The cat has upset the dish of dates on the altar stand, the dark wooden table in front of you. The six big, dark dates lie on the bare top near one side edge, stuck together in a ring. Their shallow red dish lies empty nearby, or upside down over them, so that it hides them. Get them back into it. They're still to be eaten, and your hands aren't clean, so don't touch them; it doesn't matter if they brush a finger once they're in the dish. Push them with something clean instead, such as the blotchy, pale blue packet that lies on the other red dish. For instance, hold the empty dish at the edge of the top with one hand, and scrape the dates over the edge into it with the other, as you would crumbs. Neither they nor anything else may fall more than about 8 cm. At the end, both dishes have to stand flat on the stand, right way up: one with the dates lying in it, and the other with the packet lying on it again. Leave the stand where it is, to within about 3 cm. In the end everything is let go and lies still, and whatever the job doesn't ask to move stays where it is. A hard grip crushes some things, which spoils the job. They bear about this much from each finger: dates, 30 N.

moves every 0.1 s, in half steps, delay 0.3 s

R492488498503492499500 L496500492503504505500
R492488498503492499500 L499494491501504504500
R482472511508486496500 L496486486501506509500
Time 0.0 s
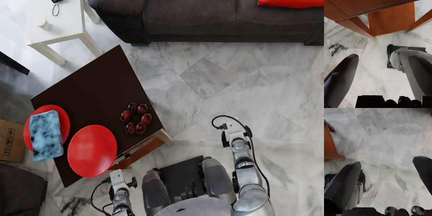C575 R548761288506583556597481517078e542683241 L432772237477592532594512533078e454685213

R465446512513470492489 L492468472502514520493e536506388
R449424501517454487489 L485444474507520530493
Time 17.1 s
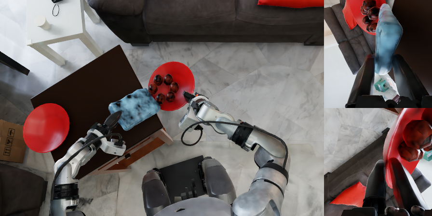C575 R503710310467579552419448528007e554667259 L451692294545555570454582465025e428661218

R507528492485500527494 L497484476502502501490
R511534491483502534494 L487476462503498499490
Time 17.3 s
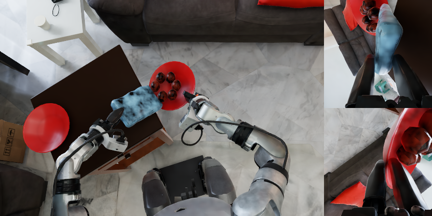C575 R503711311466579551420447528007e554667259 L452692296546556569453581465025e428661220

R517532493483504534494 L486466460504496499490
R518532489482502530494 L482460465504494499490
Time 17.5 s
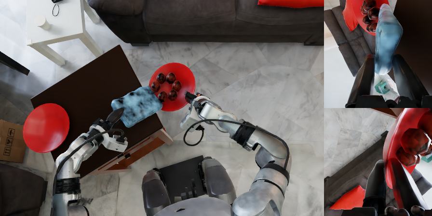C575 R502713309459578547424443529007e555667258 L451692294546556569453581465025e427661218

R518524491485504520494 L489462475504496499490
R519520493487504515494 L497462484507498498490
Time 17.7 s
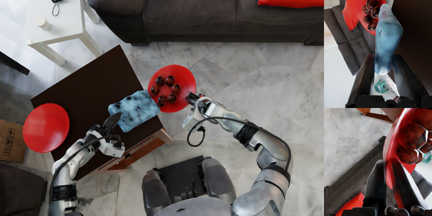C575 R503716309451575544430436532007e556667257 L448691289544557569454581463025e426659214

R516512497493504508494 L504476495
R513510498495504503494 L506486500
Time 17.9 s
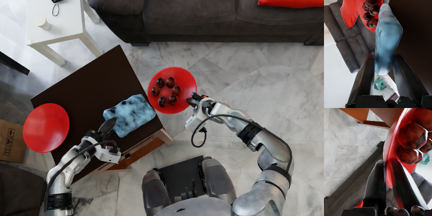C575 R503718308445573541435432535007e556668257 L445689286542557571455581462025e425657210

R513506500 L509490505
R513506500 L509492505
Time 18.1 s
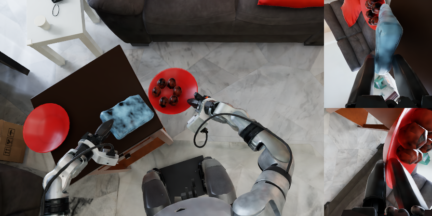C575 R504718308443572539438431536007e556668257 L445687284541557571455581462025e424656208

R513506500 L507494504
R513506500 L507494504
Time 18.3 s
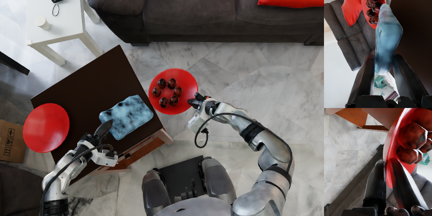C575 R504718307442572539438430536007e556668257 L445686285542556572455581462025e424656208

R511506499 L507494504
R506506500 L506494502
